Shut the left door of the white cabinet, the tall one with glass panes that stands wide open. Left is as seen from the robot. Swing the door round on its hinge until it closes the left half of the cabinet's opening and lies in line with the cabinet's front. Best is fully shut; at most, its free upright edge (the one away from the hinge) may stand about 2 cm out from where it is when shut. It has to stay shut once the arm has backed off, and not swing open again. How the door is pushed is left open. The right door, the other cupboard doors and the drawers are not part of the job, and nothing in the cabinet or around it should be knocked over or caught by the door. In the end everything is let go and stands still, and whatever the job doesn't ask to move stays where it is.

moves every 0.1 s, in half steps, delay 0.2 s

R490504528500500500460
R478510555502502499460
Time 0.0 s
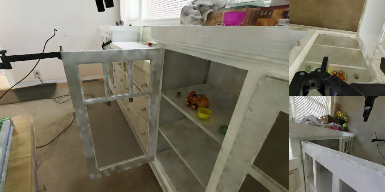C526 R474494363513599502452505588088e380412276

R470514578502502499460
R466514596502504499460
R465514603503504501460
R468512604505506502460
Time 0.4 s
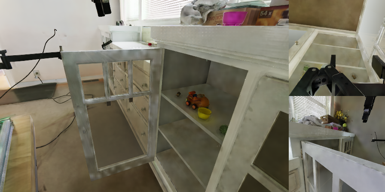C526 R471496368515599502452506587061e382412278

R471512605505506502460
R470514603505506502464
R470514603504506503474
R468516604504504503484
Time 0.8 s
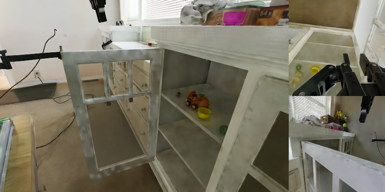C526 R465498381516599503453505588021e386410283

R470520603504504503495
R473520601503504501500
R477526599502506499500
R477530599504506498500
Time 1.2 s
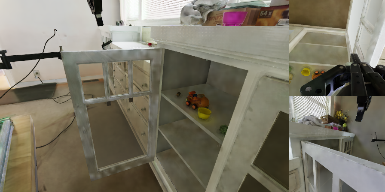C526 R460502395515599504454503589000e391409290

R478532597504506498500
R479540594504506498500
R479548591504506498500
R480550588504506498500
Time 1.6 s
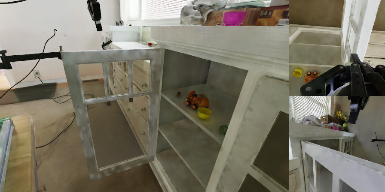C526 R455507407516599506456502590000e398409297

R482562579
R485570572504506498500
R486572562504506498500
R492554548
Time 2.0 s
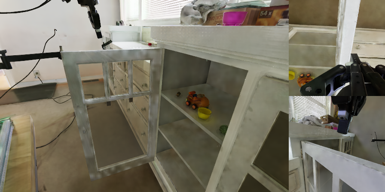C526 R451515417518598506458502591000e406410305

R495546537
R501538527
R503534521
R501532518
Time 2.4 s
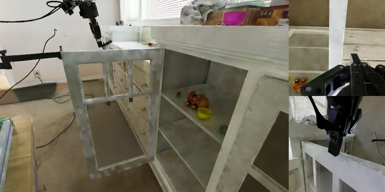C526 R450525422518598507460501591000e413413311

R501528515504504498500
R501522513
R501520511
R502518508
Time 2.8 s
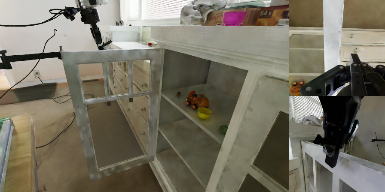C526 R449530424518598507460501592000e416414314

R502518508
R504518507
R503512505
R505508504
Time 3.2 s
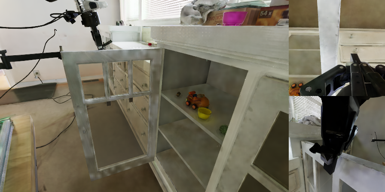C526 R449533424518598507461500592000e417415315

R505502504
R505500504
R504498503
R504498503
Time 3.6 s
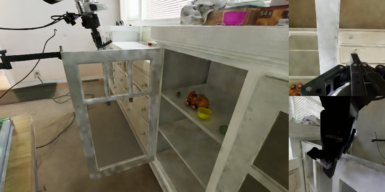C526 R449534425518598507461500592000e418415316

R504500503
hold
hold
hold
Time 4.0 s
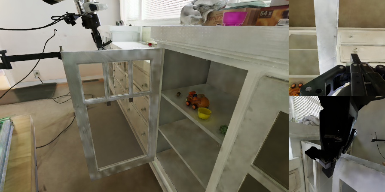C526 R449534425519598508461500592000e418415316

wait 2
R512500473
R524500444501500497500
R522500445
R529494425500500496500
R533488414502498495500
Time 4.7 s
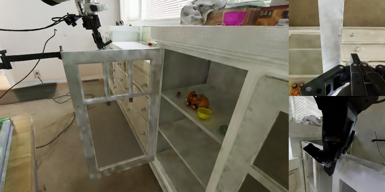C526 R451535423519598508462500593000e418415315

R541490396502498495500
R537492405
R542490402499498494500
R545490403501498493500
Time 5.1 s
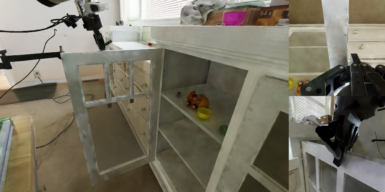C526 R456535415522597510463499593000e414413310

R549490402502498495500
R539490417
R545490416502498495500
R551490418502498495500
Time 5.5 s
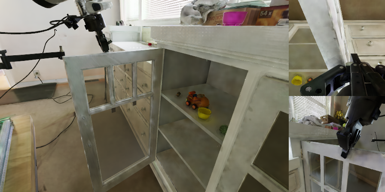C526 R463535404525596510463500593000e409411305

R559492415503498494500
R547492428502498495500
R555492429500498496500
R560492431501496493500
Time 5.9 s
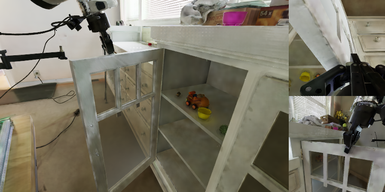C526 R471535394527595512463499593000e406410301

R569492430501496493500
R557494441501496493500
R564496442501496493500
R572498444500496491500
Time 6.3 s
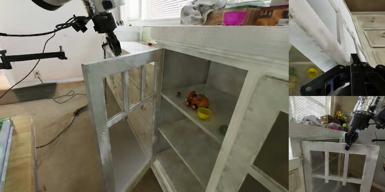C526 R480535386530595513463499593000e406409298

R580500442500496491500
R567500452499496494500
R574506457499496494500
R580510463499496494500
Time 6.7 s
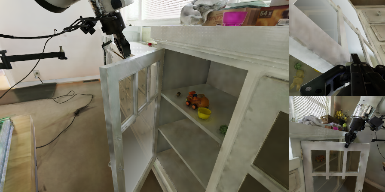C526 R490534379533593514464499593000e407409298

R591512466499494494500
R578510476500494496500
R587510480500496496500
R594510485499496494500
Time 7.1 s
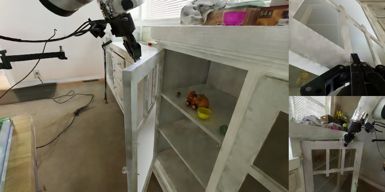C526 R500535373536592515464499593000e411410298

R605512488499496494500
R589510492500496496500
R596512495502498495500
R600512500502496495500
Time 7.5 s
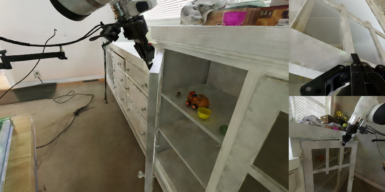C526 R511536370538591516463499593000e418411299

R608512502501496493500
R591510503500496496500
R598510508500496496500
R601510513502496495500
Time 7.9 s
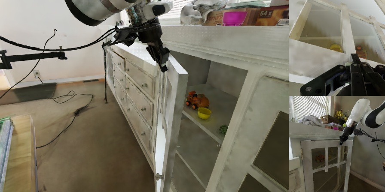C526 R522538369541590517463499593000e426413301

R607508517501496493500
R595508514501496493500
R588508515499496494500
R578506517500496496500
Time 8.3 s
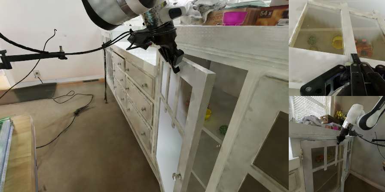C526 R534538370543589518464499593000e434417303

R570504519500496496500
R561502516500496496500
R552502512
R546502509
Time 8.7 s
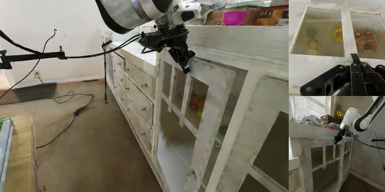C526 R543539373545588519464499593000e440420305

R541502507
R538502507
R537502505
R536500503
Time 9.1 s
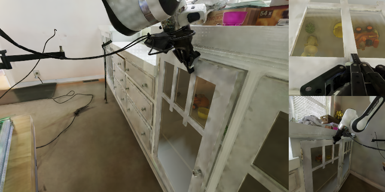C526 R548540374546587519463499593000e443422306

R532500501497496499500
R525500500
R520500498
R515500499
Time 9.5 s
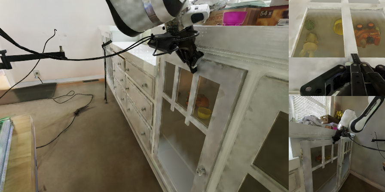C526 R551540375546586520463499593000e445423306

R513500499
R512500498
R511500499
R506502499
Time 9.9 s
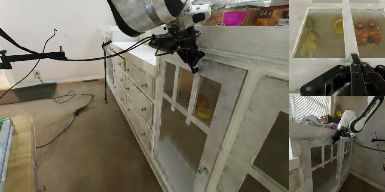C526 R552540375547586520462500592000e446424306

R506500499
R506500499
R506500499
R506500499
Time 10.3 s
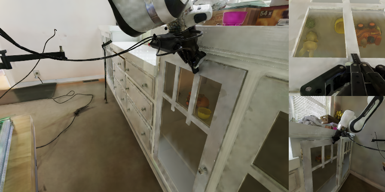C526 R552540375546587520461500592000e446424306

R507500501
R507500501
R507498501
R505498502
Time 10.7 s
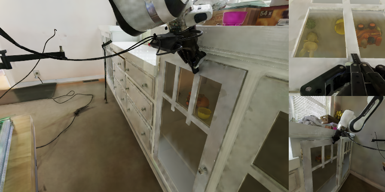C526 R552540375545587519461500592000e446424306

R505498502
R484468491501500497540
R460438481501500497540
R438408470501502497540
R417386457499502498540
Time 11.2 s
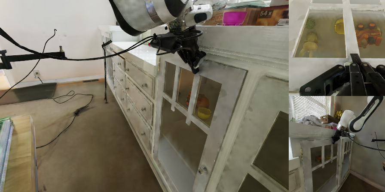C526 R552539375545587519461500592007e445423306

R395380446497502499540
R376386440494500501540
R391426448494500501540
R413462454494500501538
